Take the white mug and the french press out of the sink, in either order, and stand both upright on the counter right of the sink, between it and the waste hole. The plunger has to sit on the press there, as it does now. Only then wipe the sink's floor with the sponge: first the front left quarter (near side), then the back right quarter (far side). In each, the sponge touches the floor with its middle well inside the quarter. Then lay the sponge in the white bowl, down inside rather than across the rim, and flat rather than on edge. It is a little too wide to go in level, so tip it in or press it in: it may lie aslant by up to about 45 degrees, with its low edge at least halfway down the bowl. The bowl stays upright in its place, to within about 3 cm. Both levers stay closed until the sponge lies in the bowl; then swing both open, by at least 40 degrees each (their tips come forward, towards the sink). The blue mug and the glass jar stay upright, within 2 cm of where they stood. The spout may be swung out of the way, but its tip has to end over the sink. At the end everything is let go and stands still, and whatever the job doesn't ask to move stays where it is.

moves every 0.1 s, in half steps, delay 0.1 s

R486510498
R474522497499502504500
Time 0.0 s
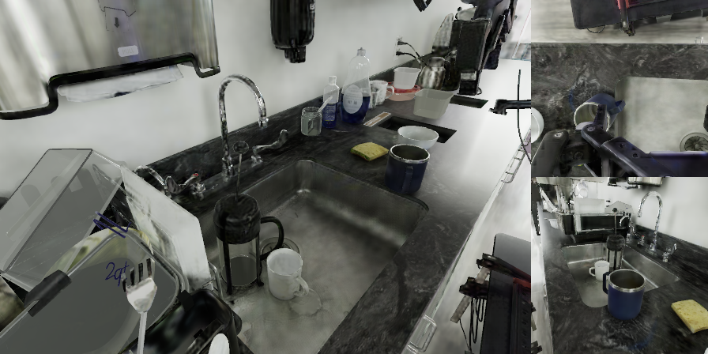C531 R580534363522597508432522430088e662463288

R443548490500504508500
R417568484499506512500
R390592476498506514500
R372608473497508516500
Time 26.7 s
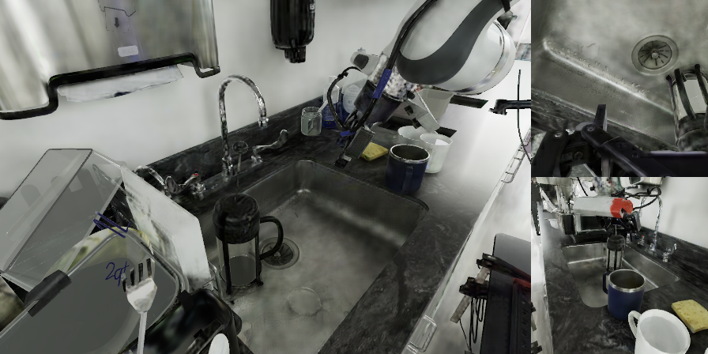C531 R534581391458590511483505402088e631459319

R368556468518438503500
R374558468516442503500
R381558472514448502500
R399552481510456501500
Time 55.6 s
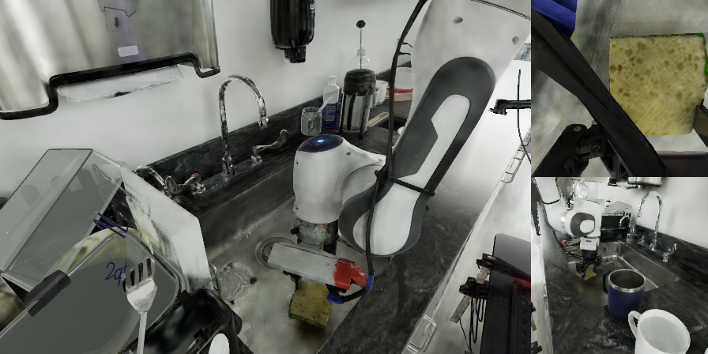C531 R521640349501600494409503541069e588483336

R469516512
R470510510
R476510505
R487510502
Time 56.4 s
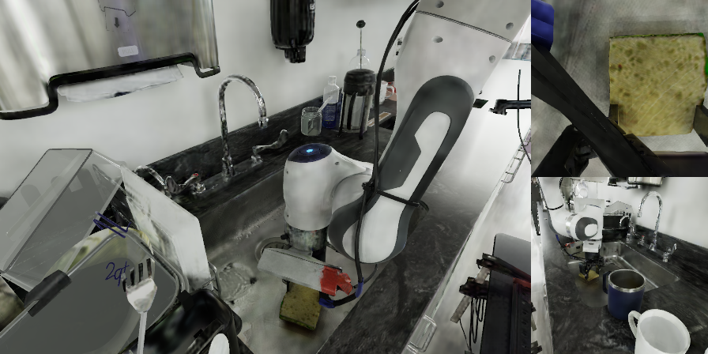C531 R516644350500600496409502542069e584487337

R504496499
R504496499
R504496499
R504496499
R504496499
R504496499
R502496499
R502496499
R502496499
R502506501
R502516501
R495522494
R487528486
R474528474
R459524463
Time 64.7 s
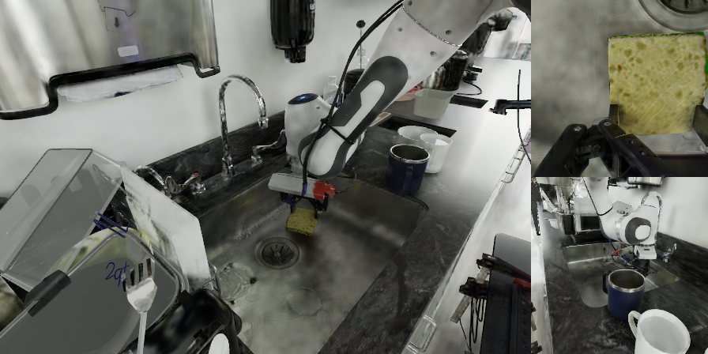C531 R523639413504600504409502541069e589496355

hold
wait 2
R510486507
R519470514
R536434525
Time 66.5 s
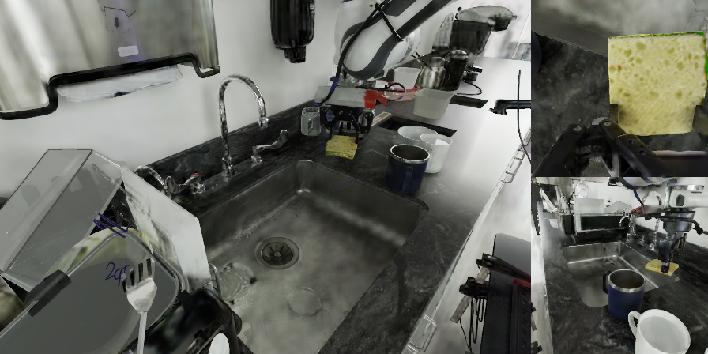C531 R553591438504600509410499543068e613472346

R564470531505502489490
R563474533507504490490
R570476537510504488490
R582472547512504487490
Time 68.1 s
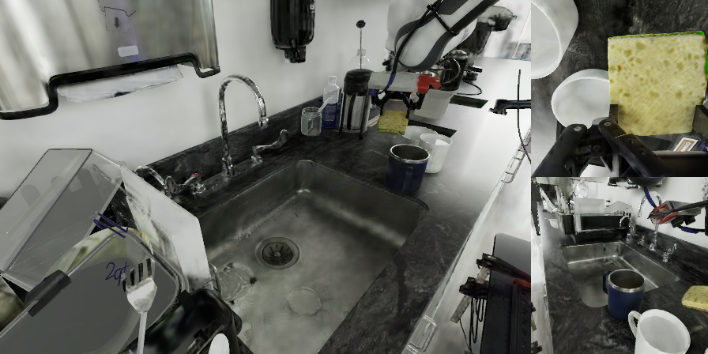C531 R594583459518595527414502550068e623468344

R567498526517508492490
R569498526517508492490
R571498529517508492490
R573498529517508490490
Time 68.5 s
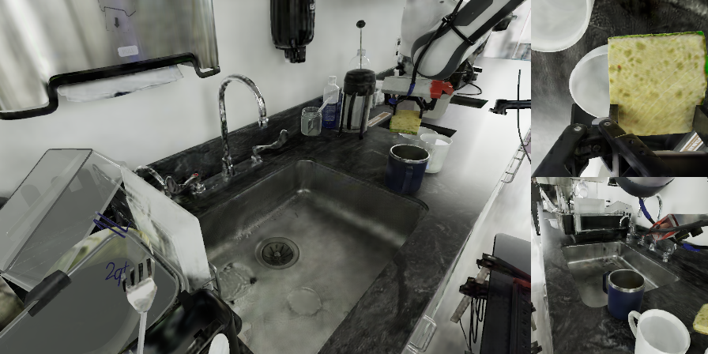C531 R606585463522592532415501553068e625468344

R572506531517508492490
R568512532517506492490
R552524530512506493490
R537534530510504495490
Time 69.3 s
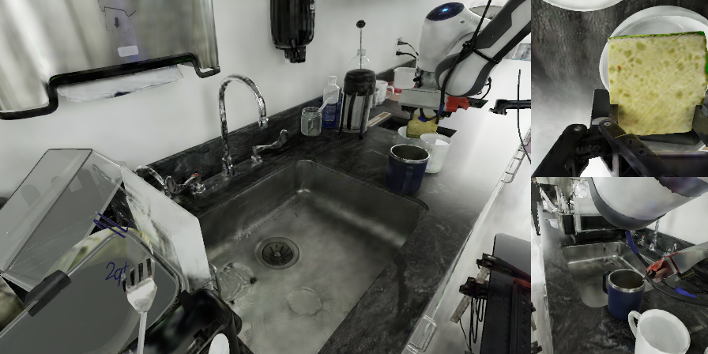C531 R621591467526589538417500556068e626469348

R504536530505502497490
R502528530505502497490
R500516529505502497490
R500510529506504495490
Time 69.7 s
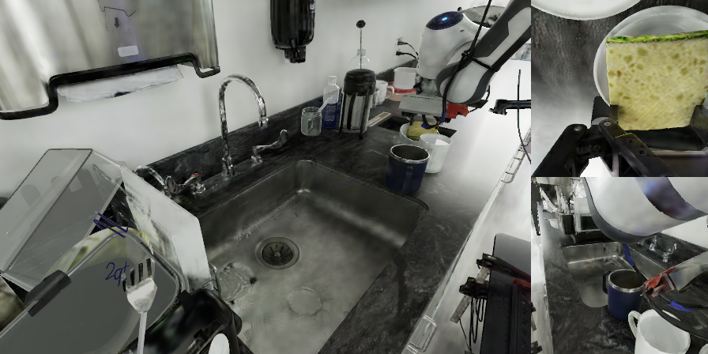C531 R622595467526589538417500555068e625471350

R500510529506504495490
R498510529506504495490
R499508525505502497520
R499508518503502497520
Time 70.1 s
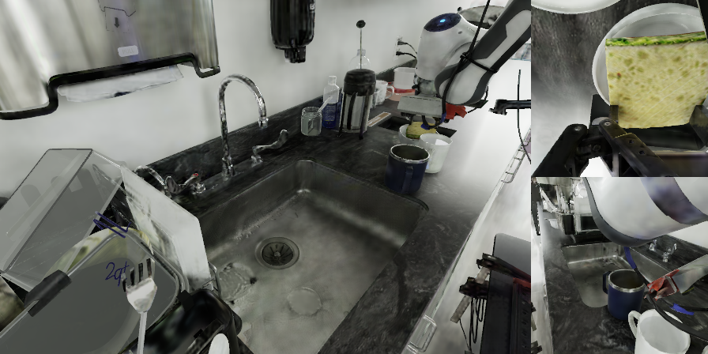C531 R622596469527588539417500556063e624472351

R499502512502500499530
R498496506501500498522
R499490502500500500512
R501490498
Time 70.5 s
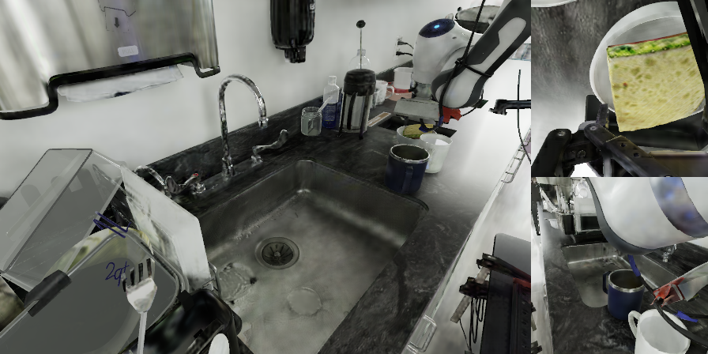C531 R621597471528587540418500557087e623474353

R502492494
R500494492
R501496490
R501496490
R501496490
R501496490
R501496490
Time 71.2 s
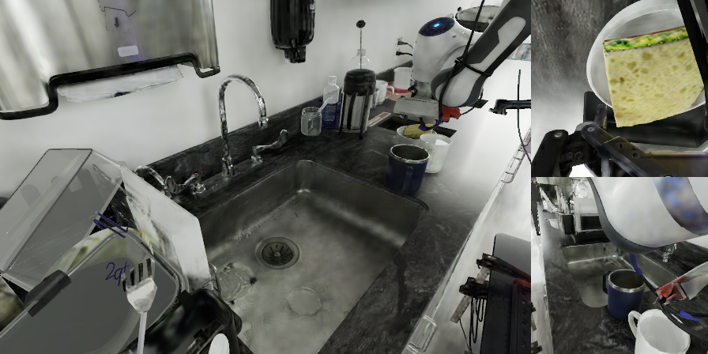C531 R621596472528587541418500557088e623473353

R497482482
R491466474
R483444466
R476430460
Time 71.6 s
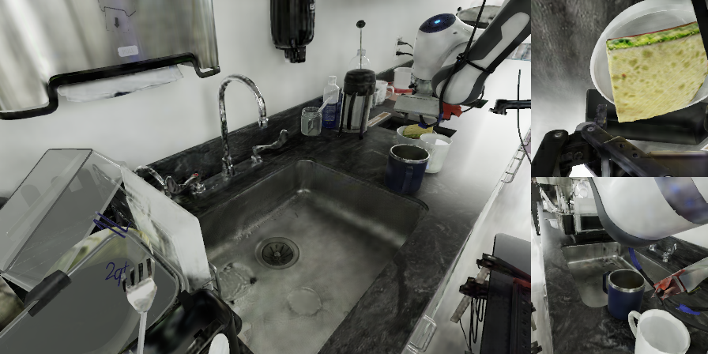C531 R621594470528587540418500557088e624472351

R478434462
R483446466
R491468474
R496488484
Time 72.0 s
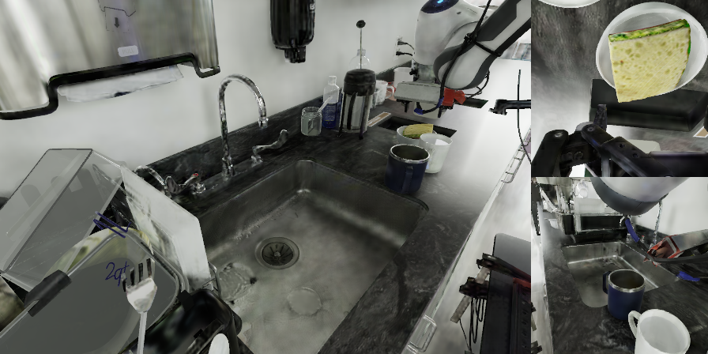C531 R618584466528587541418500558088e626467344

R498500491
R497504495
R496504499
R496502501
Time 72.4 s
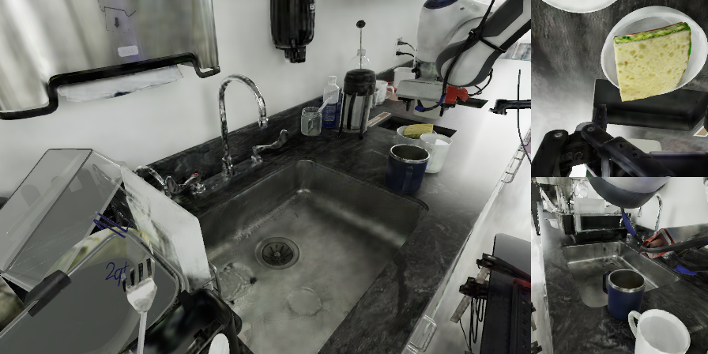C531 R618583465528587540418500558088e627466342

hold
hold
hold
R503500503
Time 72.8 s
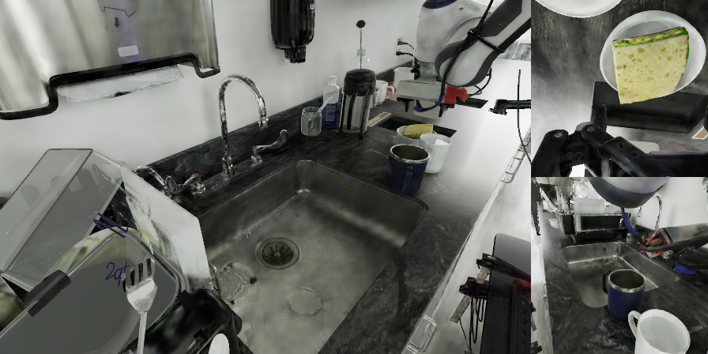C531 R617583464528587540418500557088e627466342

R503498503
R503498505
R501498504
R501498504
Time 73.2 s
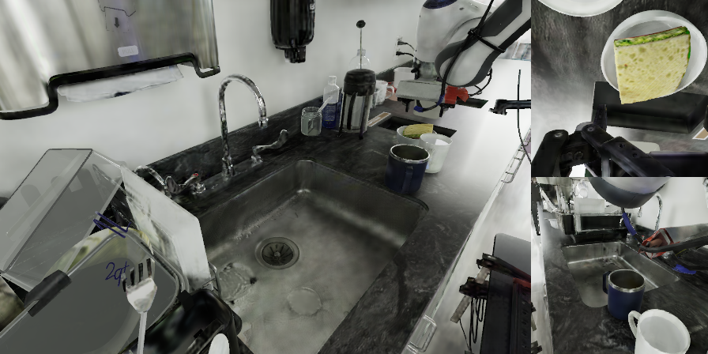C531 R617583464528588540418500557088e627466342

R499498504
hold
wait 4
R494506505498498499482
R486510511498496501482
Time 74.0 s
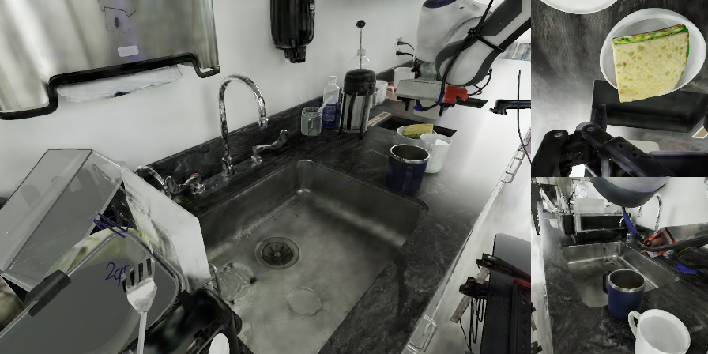C531 R617583465528587540418500557087e627466342

R481516515495494503466
R479520521494494505477
R478526525493494504463
R477528529495494503469
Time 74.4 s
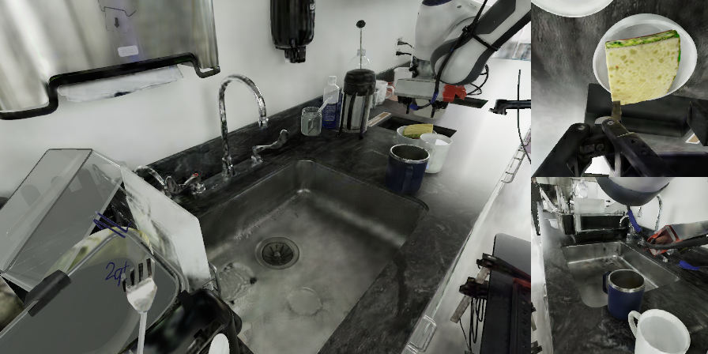C531 R614584465525589538416500554054e627467344

R477528531495494503460
R477528531495494503470
R480532527495494503470
R485536525495496503480
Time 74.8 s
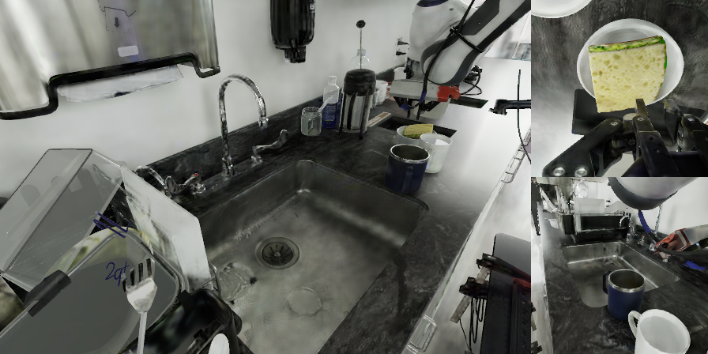C531 R611586468522591536414500552018e625469347

R491542518498498501491
R496546515
R499546512
R499542512
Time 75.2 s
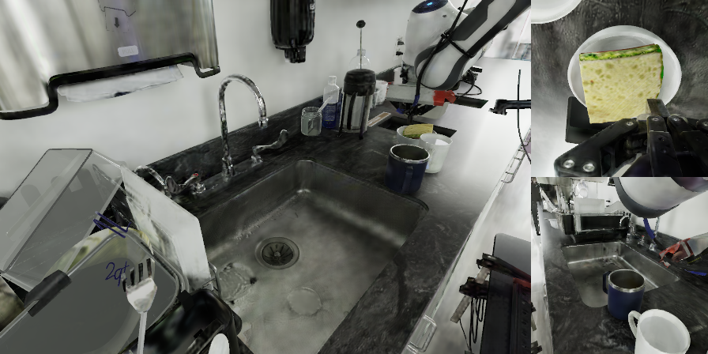C531 R610591468522592534414502551002e624471350

R500536513
R502534513
R505530510
R508530509
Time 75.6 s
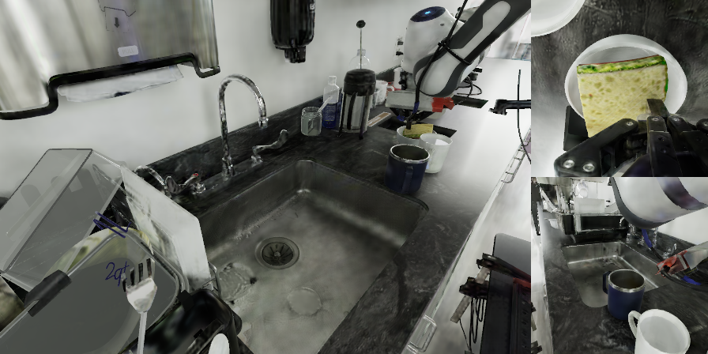C531 R611595468522592533414502550002e623473352

R510528507
R512528503
R510524503
R508518502
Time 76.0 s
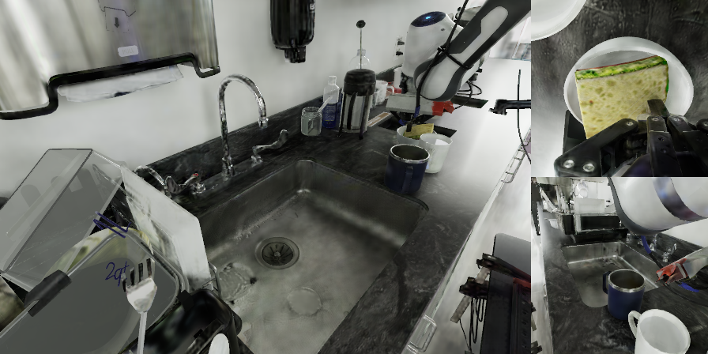C531 R611597469521592533414502550002e623473353

R505514504
R503512503
R503496503
R501482504
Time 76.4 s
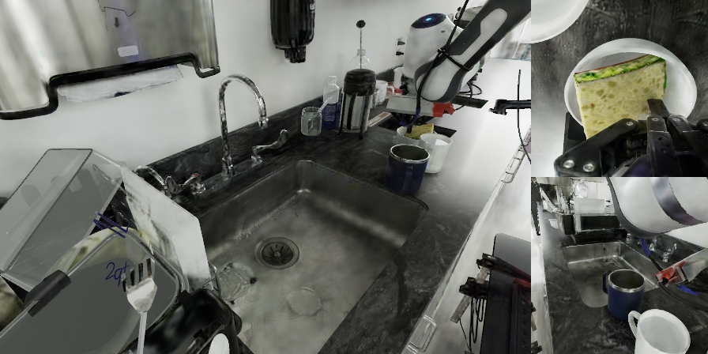C531 R612598469521592533414502550002e623474353

R499464502
R498448501
R500430492
R505422483
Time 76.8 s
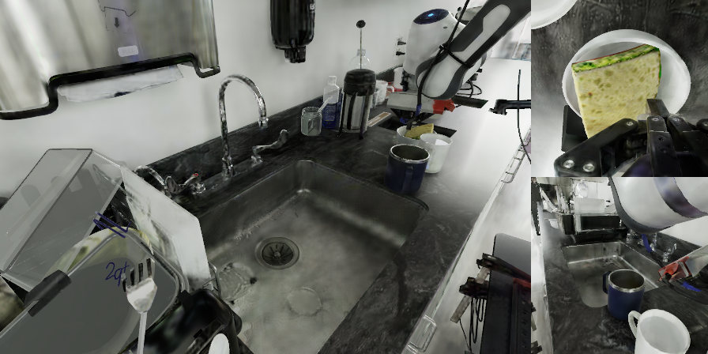C531 R611594470520591535414500550002e623473352

R505430474
R505442470
R501466469
R500484473
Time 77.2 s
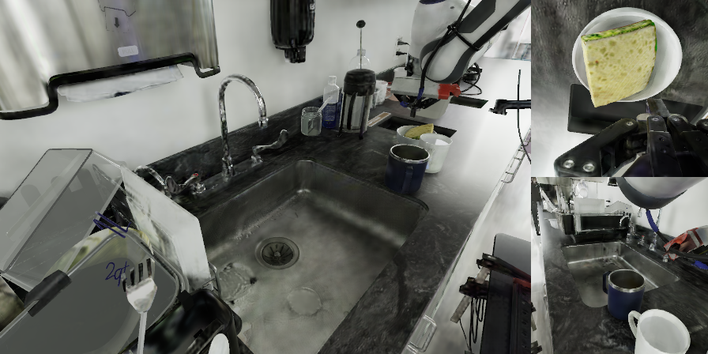C531 R612584470521591536414499551002e626469347

R498494477
R498500479
R497498480
R497498480
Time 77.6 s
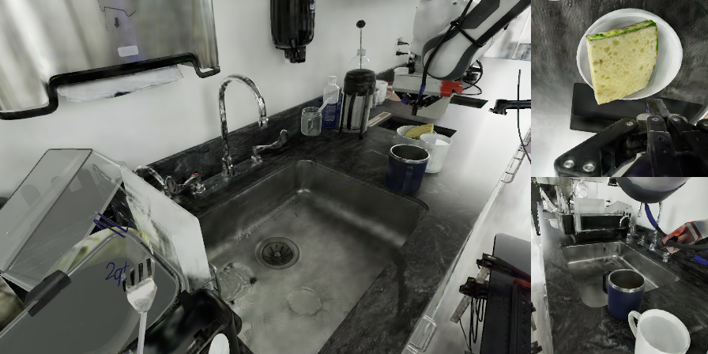C531 R612584469521591536414499551002e626468346

R498496485
R499496489
R502496494
hold
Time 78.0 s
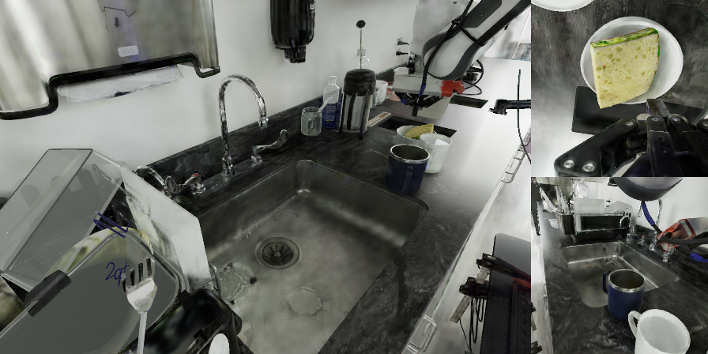C531 R612583467521591535414500551002e627468345

hold
hold
hold
hold
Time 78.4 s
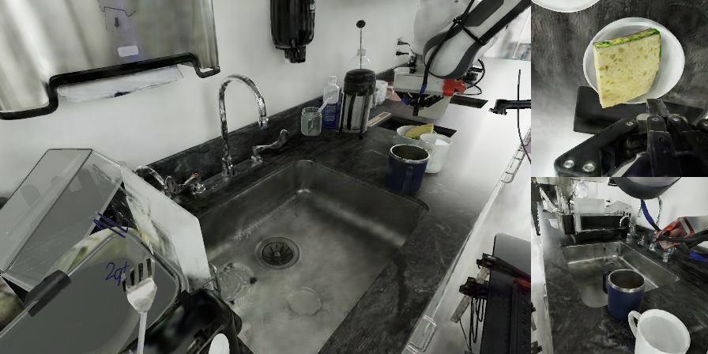C531 R612583466521591535414500551002e627467344

hold
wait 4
R484500499499496504497
R468498497498494508497
R432492491496488515497
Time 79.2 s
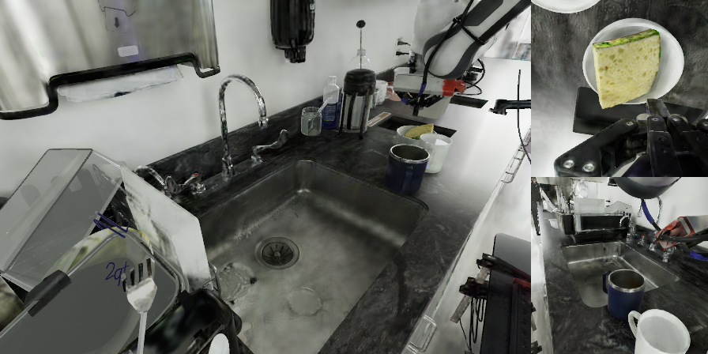C531 R612583466520592535414500550001e627467344

R402486486494482521500
R376478483492478527500
R364474481493478531500
R361474485493478531514
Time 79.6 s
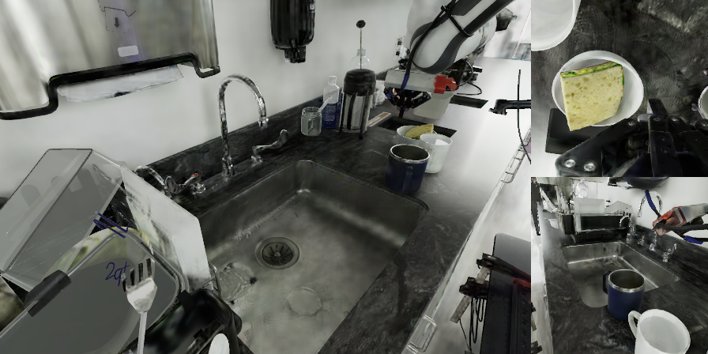C531 R597582462507595531410493543000e626467343

R364476488493480531500
R365480492494480529500
R364482494492482529491
R363488498492484527489
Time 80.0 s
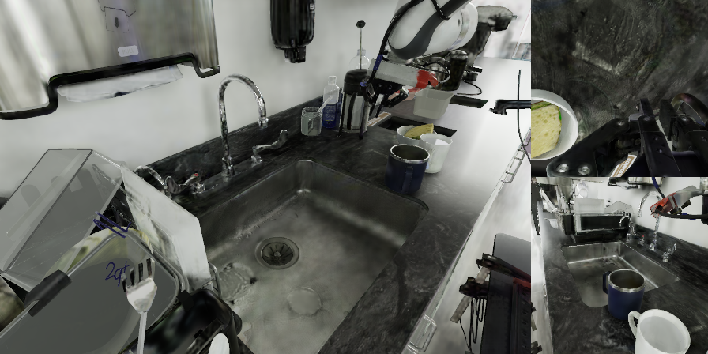C531 R574579457487596526408479533013e624467342

R360496501490486526491
R359502505491488524500
R358506509491490522500
R357506511493490523500
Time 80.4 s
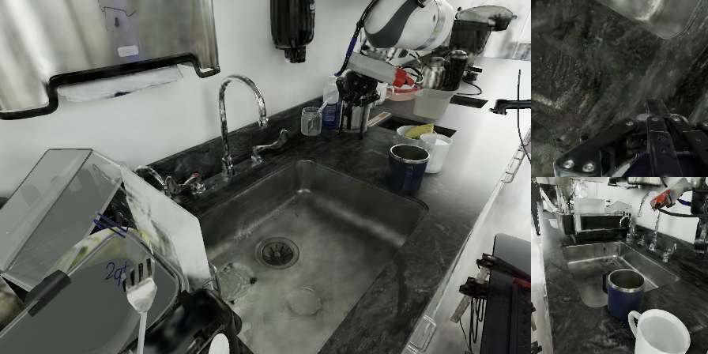C531 R552577453472594521409467526003e621469344

R355506512494492521496
R354508514494494521514
R352508513494494521500
R360510516494496519500
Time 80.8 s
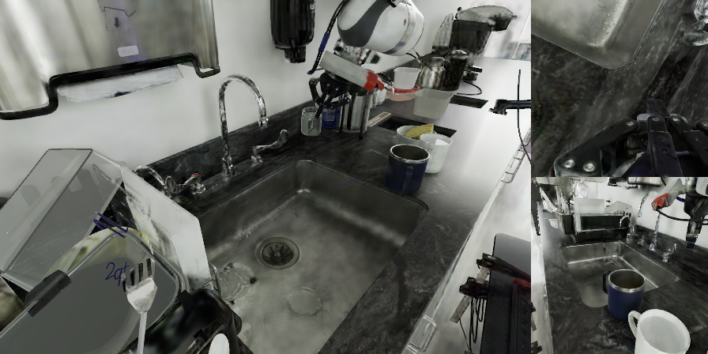C531 R530576451462591516412459523007e616473349

R368510518495496517491
R394520519496498515486
R417532520497502512488
R450548521497504510500
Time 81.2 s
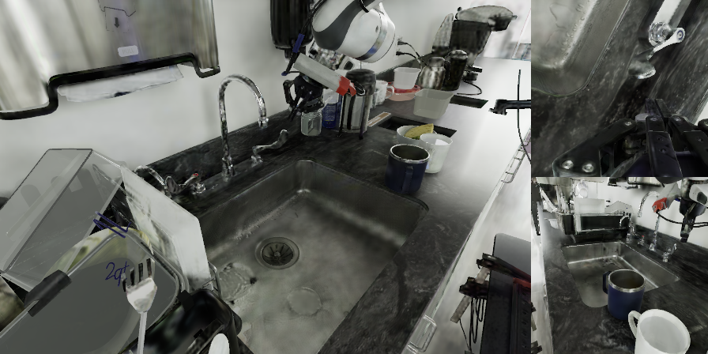C531 R512578449455588512414453520004e610479354

R471558521498504506500
R485554523500506506500
R489548522501506504500
R491530522503504505496
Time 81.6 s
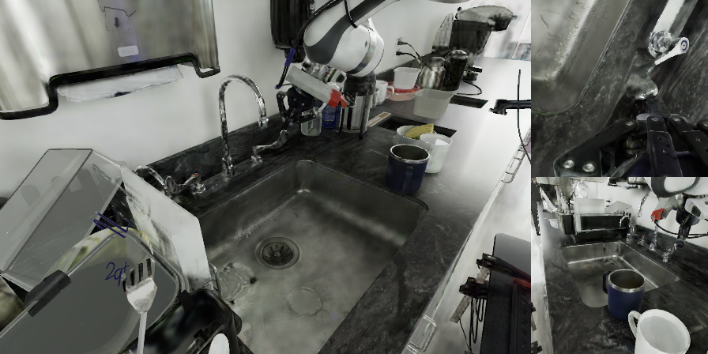C531 R508585448453588511415452520003e608483357

R492516521503504505514
R494506507503504505500
R498502491503506505500
R502502471501506504491
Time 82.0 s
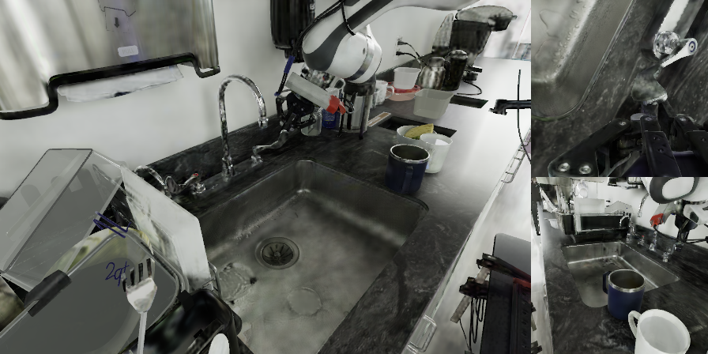C531 R508588448453588511415452520015e607484358

R510504453501504502486
R512500439501504502488
R512496431
R509494428
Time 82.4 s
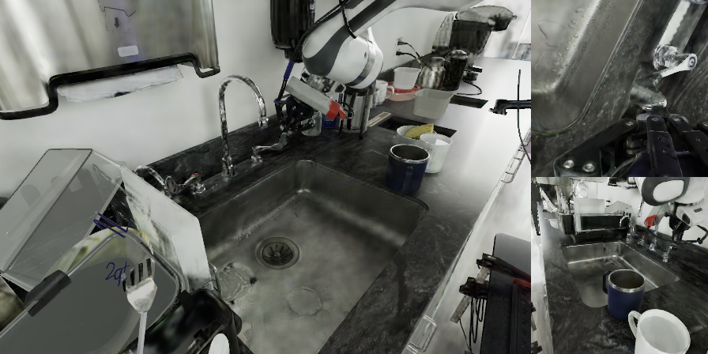C531 R507589443452587511416450520003e607482356

R505494426
R498494429
R493494431
R490494441
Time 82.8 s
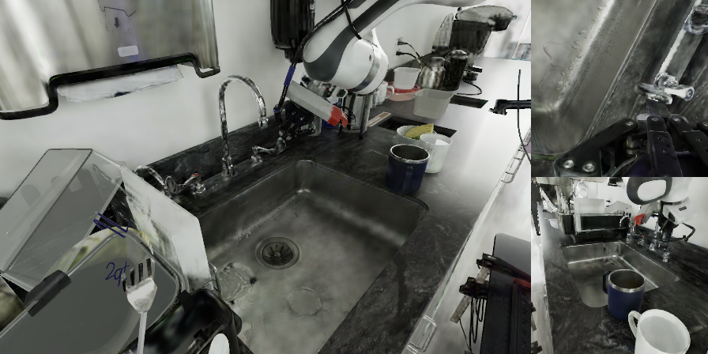C531 R505589432451587512415450519003e608478352

R489494451498508499496
R496494470498508501514
R500494485499508502500
R514480496499510502500
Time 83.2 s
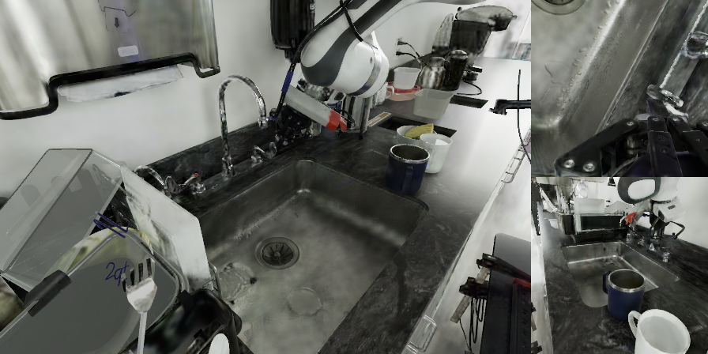C531 R503589426452587511415451518007e607477349

R520464497499510502491
R531444494499510502486
R542430491499508502488
R545436490498508499500
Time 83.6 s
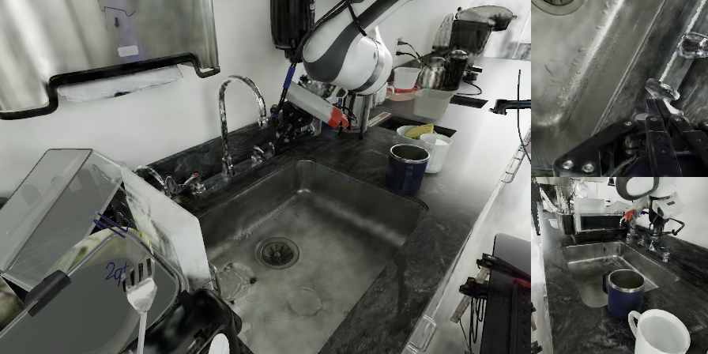C531 R504585425451586512415450518004e609475347

R545446490496508499500
R535468494496508499500
R528484496496508499500
R521496498496508499496
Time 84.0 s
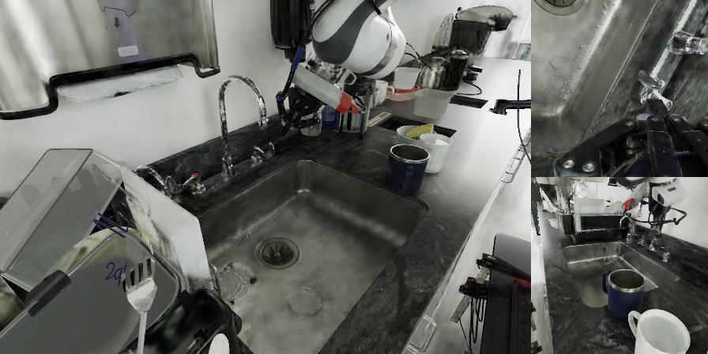C531 R507577424451586513416450518003e612471342

R518500501496508499514
R516498503496508501500
R513496504496508501500
R512494503496506501491
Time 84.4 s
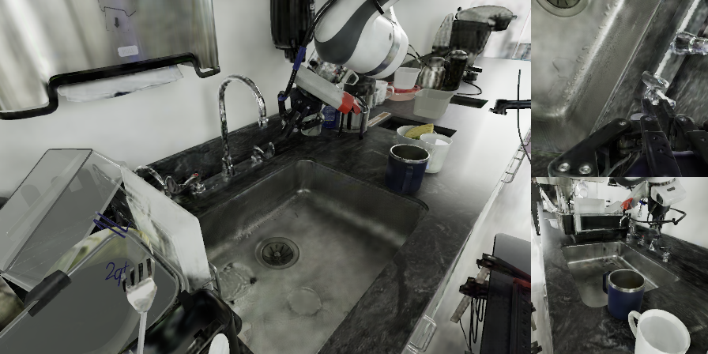C531 R509578424452587513416450519015e613470342

R506494500498504499486
R501496496498502499488
R499498496
hold
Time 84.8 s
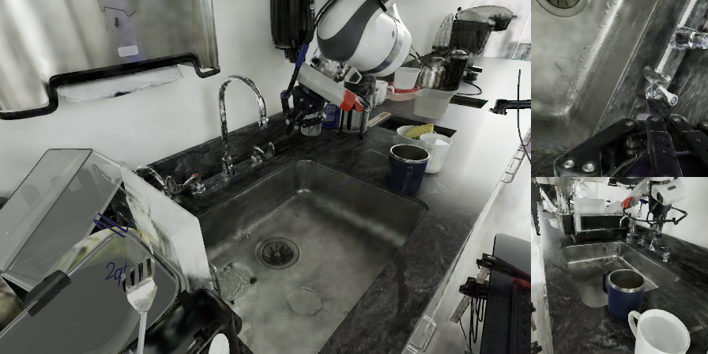C531 R510577424452587513416450522003e613470342

hold
R501502502
R501502502
hold
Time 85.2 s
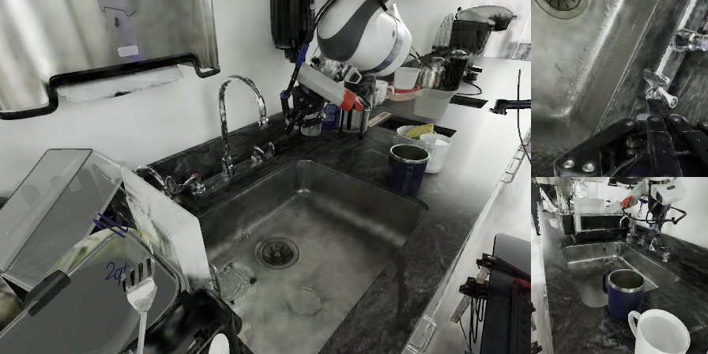C531 R510577424452587512416450522003e614470341

hold
hold
R503500484500500500514
R506498466502502501507
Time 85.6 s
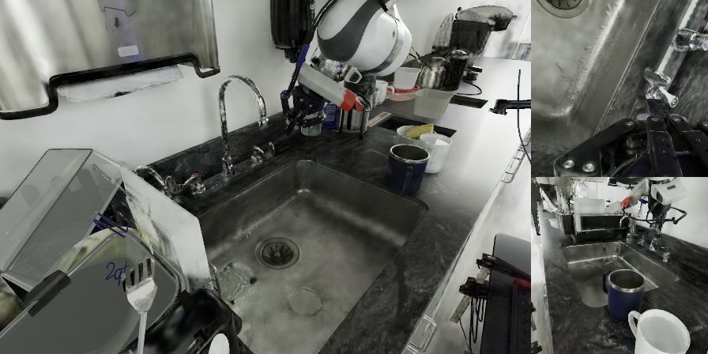C531 R510577424452587512416450522004e614469341

R515490427501504502523
R524482397505506504514
R531476372507508506536
R538472355507508506526
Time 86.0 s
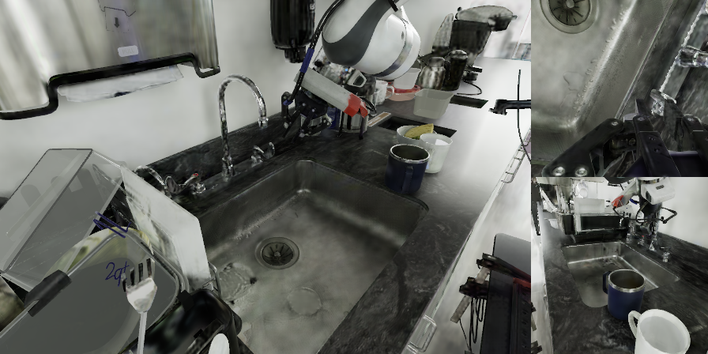C531 R511577414452587512416451522027e616467336

R522476352508510509528
R504478357508510509519
R463488375507510510509
R429496394507510512500
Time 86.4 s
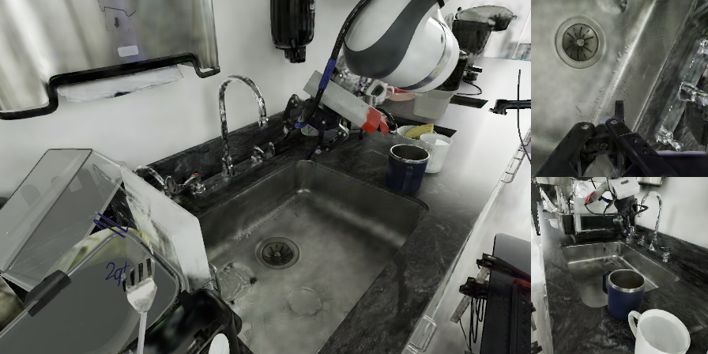C531 R512575392450586514418448524060e620462324

R393506431506508514500
R369514462506506516500
R350524494505504518500
R334530519505504518500
